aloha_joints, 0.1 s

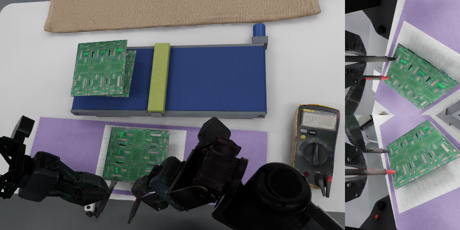R joints -3 -47 36 -125 -150 19 -66, 220 -17 86, -11 64 -76, -51 -70 -50, 13. L joints 3 53 -26 -123 155 27 64, 221 67 88, -12 -64 -76, 52 -69 50, 13. Camera 156 -200 752, 34 18 -92, 7 -98 -17
[0.047, 0.925, -0.454, -2.148, 2.712, 0.464, 1.120, 0.13, -0.056, -0.815, 0.627, -2.177, -2.618, 0.325, -1.147, 0.13]

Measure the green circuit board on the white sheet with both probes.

[0.047, 0.929, -0.451, -2.152, 2.710, 0.463, 1.121, 0.04, -0.055, -0.815, 0.627, -2.176, -2.617, 0.325, -1.146, 0.05]
